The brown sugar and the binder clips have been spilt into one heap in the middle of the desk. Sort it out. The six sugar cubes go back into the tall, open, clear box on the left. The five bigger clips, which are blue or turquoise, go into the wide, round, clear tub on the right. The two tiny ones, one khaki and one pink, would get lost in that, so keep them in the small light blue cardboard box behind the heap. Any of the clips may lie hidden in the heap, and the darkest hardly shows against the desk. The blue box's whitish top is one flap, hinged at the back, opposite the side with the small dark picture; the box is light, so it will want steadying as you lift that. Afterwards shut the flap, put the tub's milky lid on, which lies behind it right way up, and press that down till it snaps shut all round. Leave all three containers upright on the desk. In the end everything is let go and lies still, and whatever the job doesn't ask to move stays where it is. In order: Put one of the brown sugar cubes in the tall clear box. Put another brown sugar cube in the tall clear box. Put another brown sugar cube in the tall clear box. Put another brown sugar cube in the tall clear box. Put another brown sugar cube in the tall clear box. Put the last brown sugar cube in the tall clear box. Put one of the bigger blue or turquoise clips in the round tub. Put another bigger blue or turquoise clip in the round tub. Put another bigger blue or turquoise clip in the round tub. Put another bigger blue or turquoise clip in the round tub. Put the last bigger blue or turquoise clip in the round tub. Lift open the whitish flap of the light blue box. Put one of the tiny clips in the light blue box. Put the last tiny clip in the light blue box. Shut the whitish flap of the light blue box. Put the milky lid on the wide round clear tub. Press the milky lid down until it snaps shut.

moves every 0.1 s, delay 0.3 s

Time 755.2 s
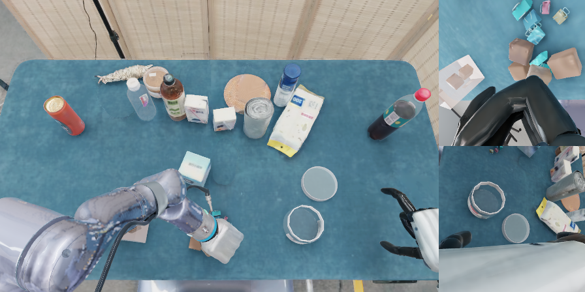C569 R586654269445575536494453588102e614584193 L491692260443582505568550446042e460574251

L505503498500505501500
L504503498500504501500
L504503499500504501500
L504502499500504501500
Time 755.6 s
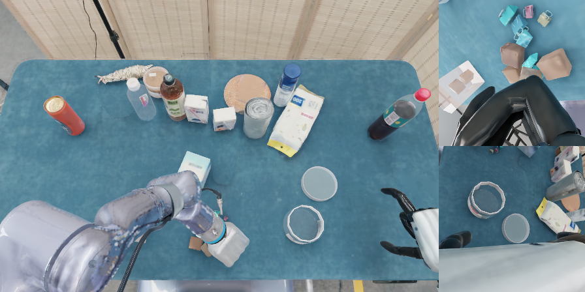C569 R586654269445575536494453588102e614584193 L494694260443581510562551441044e464576250

L504502499500504502500
L502502499500503501500
hold
hold
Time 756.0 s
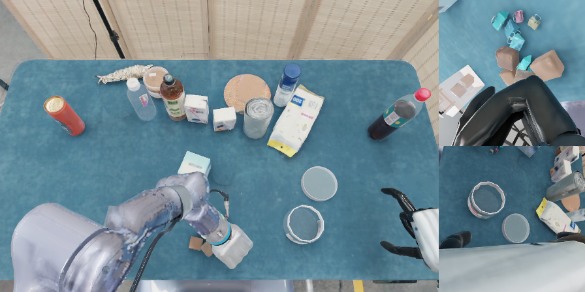C569 R586654269445575536494453588102e614584193 L496695259442581513558552438044e467577250

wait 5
L494506495498500500500
L489511491498500499500
L488511491498500499500
L495510497
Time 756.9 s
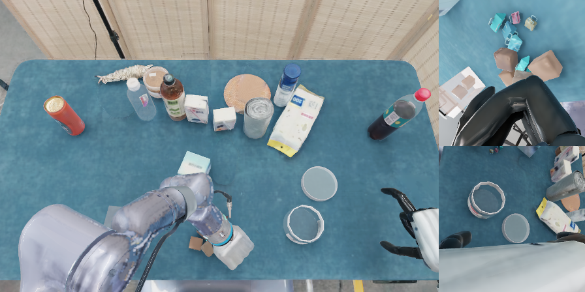C569 R586654269445575536494453588102e614584193 L496696259442581513558551436044e467579250

L498511501
L499510500
L500508500
L500507501
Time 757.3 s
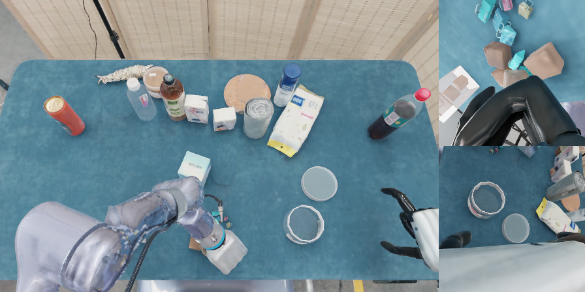C569 R586654269445575536494453588102e614584193 L493700256443581512558550435044e465581251

L500506501
L500506501
L500506501
L500504501500500500486
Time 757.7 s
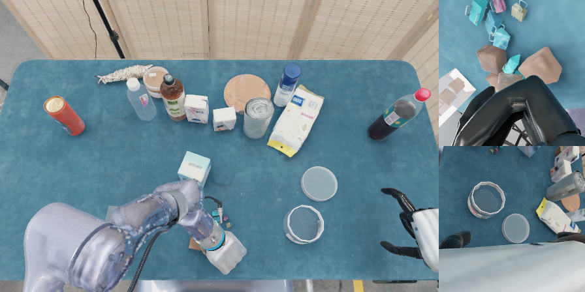C569 R586654269445575536494453588102e614584193 L493703256443581512558550435044e465584251

L500503501500500500486
L500502501500500500462
L499501500500500500468
L499500501500500500474
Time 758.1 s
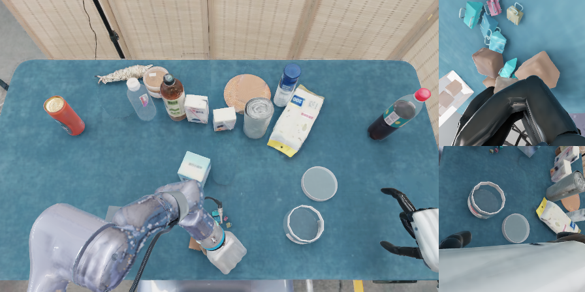C569 R586654269445575536494453588102e614584193 L493705256443582512558550435035e465586252

L499500501500500500474
L499500501501500500474
hold
hold
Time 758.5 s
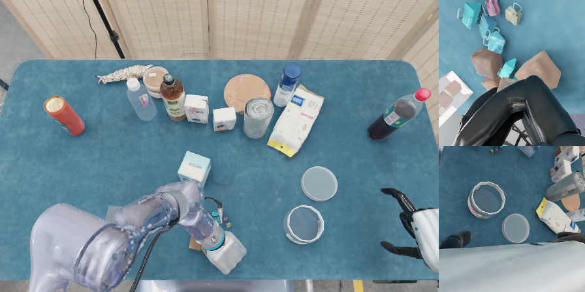C569 R586654269445575536494453588102e614584193 L493705256443582511558549435031e465586252

hold
hold
L499484501500499499490
L498468502499498499490
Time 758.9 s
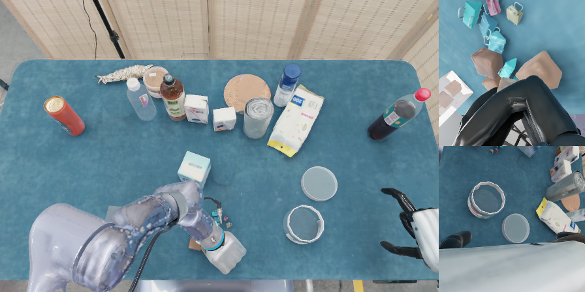C569 R586654269445575536494453588102e614584193 L493705256443582512558549435031e464584252

L494467506499491495490
L486474507498486491490
L481480508496483490490
L482482508496482490490
L482483506496482490490
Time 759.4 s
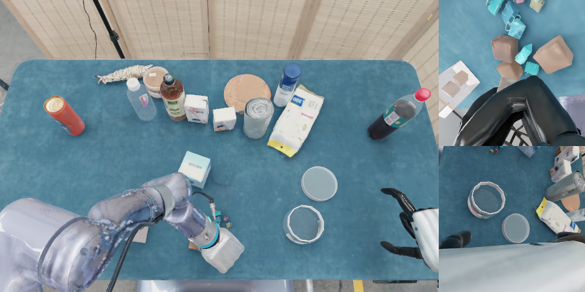C569 R586654269445575536494453588102e614584193 L489694257448585505567544440031e456576253

L482483507496482491490
L482483507496482491490
L483483506497483490490
L482483506497482490490
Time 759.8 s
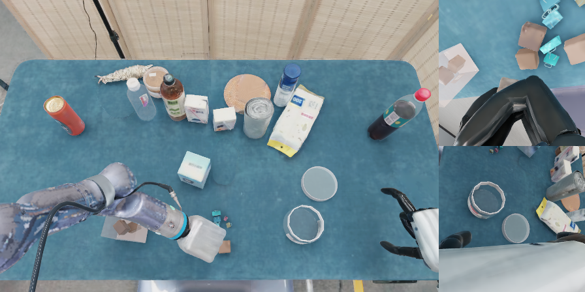C569 R586654269445575536494453588102e614584193 L481687260461591488585531457031e437572254

L482483507496482490490
L482483507496483490490
L482483506496483490490
L482483506496483490490
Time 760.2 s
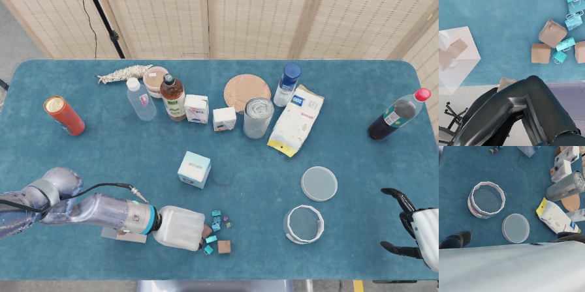C569 R586654269445575536494453588102e614584193 L473681262478595476596517478031e421571250

L481483507497483490490
L481486507497483490490
L481488507496483490490
L480492507496483490490
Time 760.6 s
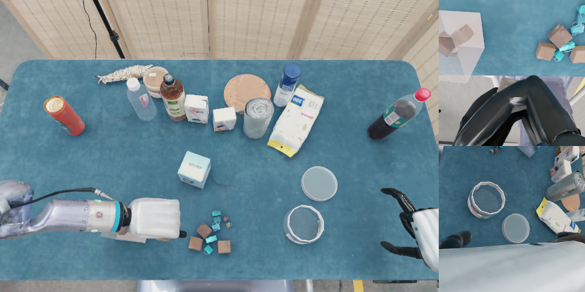C569 R586654269445575536494453588102e614584193 L465674264497595469600503501031e408571245

L479494508497483490490
L478498507497483490490
L479500507497483490490
L481502506497484491490
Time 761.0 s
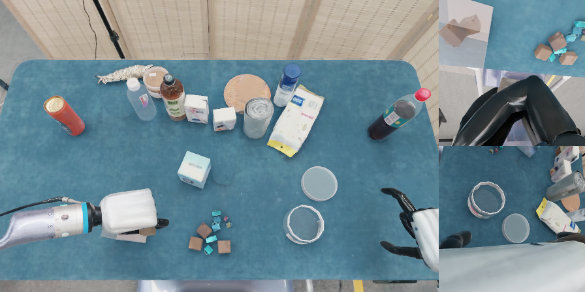C569 R586654269445575536494453588102e614584193 L457671267518592465596490525031e398575239

L484502506497487492490
L487502505497489493490
L493501503499494496490
L495501502499495497490
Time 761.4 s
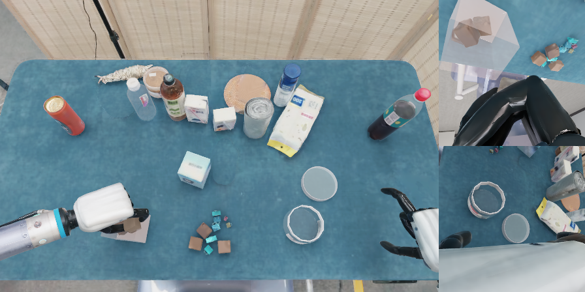C569 R586654269445575536494453588102e614584193 L448672269536587467587481546031e392580234

L494500503499495496490
L493501503499495497490
L495500503499495497490
L496500502499495497490
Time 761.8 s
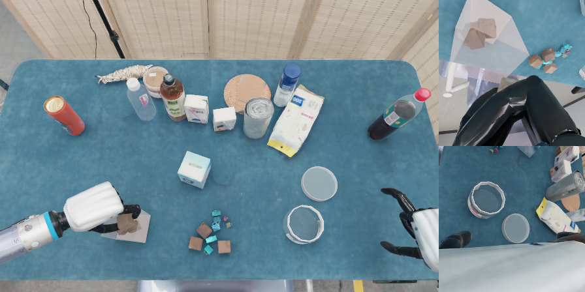C569 R586654269445575536494453588102e614584193 L445673270543585469582478553031e389584231

L495500502500495497490
L495500503500496497490
L497500503500497498490
hold
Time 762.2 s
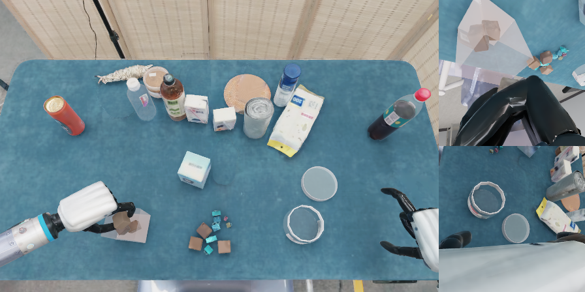C569 R586654269445575536494453588102e614584193 L443674271548583471578476558030e388586230

hold
hold
hold
hold
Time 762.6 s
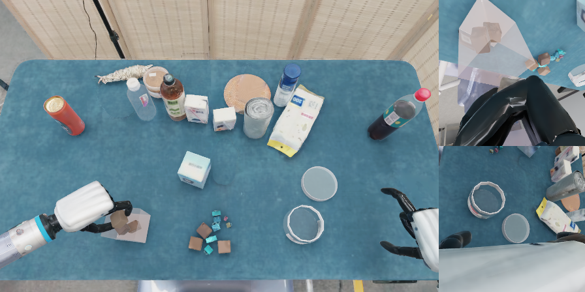C569 R586654269445575536494453588102e614584193 L442674271550582472576475560031e387588229

hold
L500508500
L500516500
L500520499
L501520499
L501520499
L501520499
L501512499499500499514
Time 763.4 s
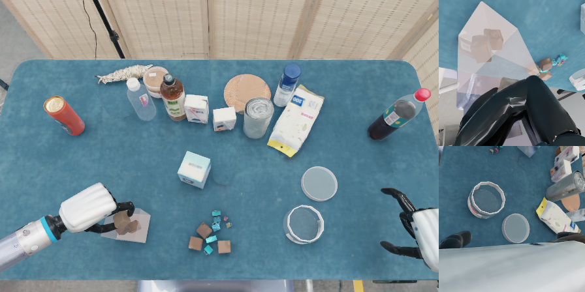C569 R586654269445575536494453588102e614584193 L442681272550582472576475560031e388594229

L501504499499500499514
L500500500500500500511
hold
hold
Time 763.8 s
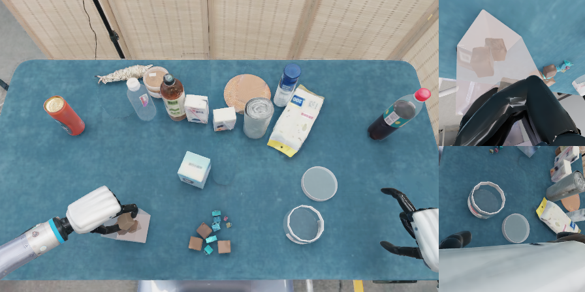C569 R586654269445575536494453588102e614584193 L442686272550582472575474561033e388600229

hold
hold
L504480499500501501500
L509460498500503502500
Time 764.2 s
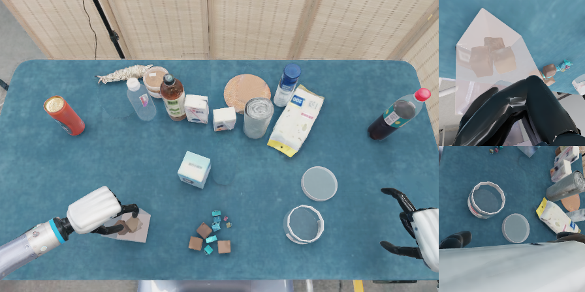C569 R586654269445575536494453588102e614584193 L442686271551582472575474561034e388598229

L520469499501506506506
L529489497501509509506
L533497495500509508505
L531504496501509508506
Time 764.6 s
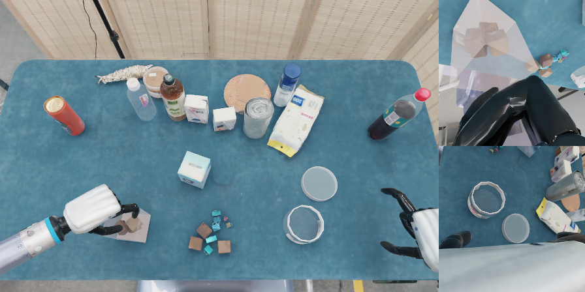C569 R586654269445575536494453588102e614584193 L446676270546584470579477557035e389589231

L532510495500509508505
L532511494500509508500
L533512494500509508505
L533514494499509508505
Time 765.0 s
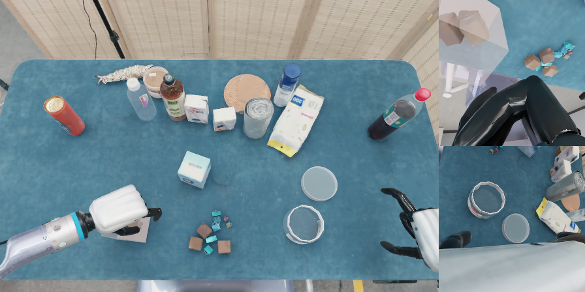C569 R586654269445575536494453588102e614584193 L459678268531589466588488546038e394582237

L533514493499509507500
L533514493500509507505
L534515492500509508505
L534514492499509508500
